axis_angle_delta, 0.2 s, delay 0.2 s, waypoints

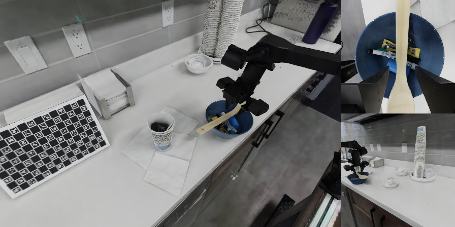R 384 111 89, 5 18 -98, 99 -11 3, 46. Camera 177 588 563, 52 -45 -73, -65 -76 0

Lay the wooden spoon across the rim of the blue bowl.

position: -1.4 -0.4 6.4; rotation: 0.19 -0.98 0.00 5.5; gripper: 4.6
